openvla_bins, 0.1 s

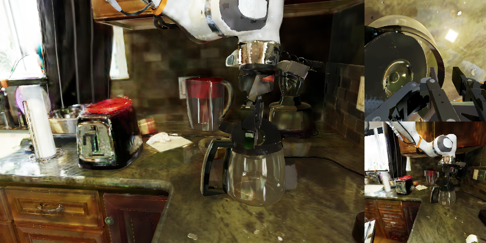R 157 47 552, -3 99 14, -44 12 -89, 27. Camera 373, -6 -96 -28

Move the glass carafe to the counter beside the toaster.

128 130 128 128 128 128 79
